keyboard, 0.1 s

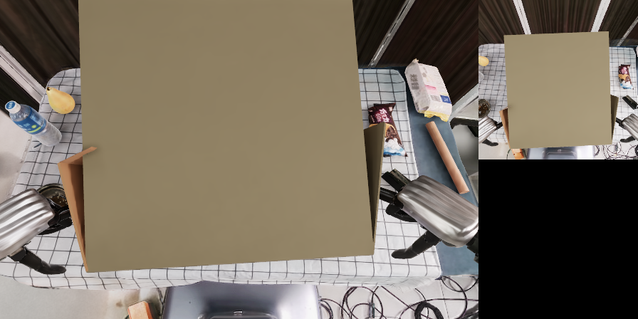R 229 520 102, -63 76 -18, -54 -26 80, 105, tips -18 63 141, -24 158 141, -27 81 82, -41 81 70, -57 80 61. L -281 517 80, 53 84 -9, 53 -25 81, 102, tips -17 61 142, -10 153 146, 9 80 89, 27 80 84, 43 78 76. Camera 882, -1 92 40, 100 2 0

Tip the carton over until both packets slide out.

R> s2 L> s2
